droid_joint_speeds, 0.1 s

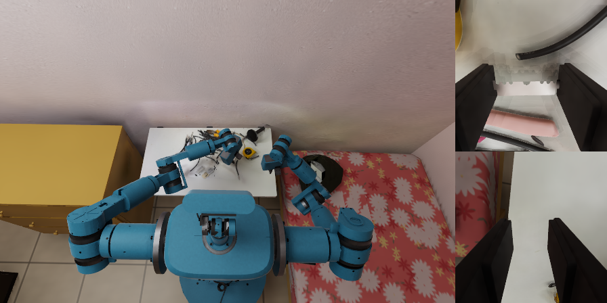R joints 139 -88 44 94 43 -124 49, 426 -256 94, 0 0 -100, -19 98 0, 24. L joints -137 -115 161 -43 -37 73 58, 531 -57 26, 8 -18 -98, -84 52 -17, 41. Camera -123 -19 1274, 49 0 -87, 2 -100 1

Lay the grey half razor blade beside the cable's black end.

[0.00, 0.00, 0.00, 0.00, 0.00, 0.00, 0.00, 0.68, 0.10, 0.00, -0.16, -0.09, 0.18, 0.08, 0.05, 0.48]
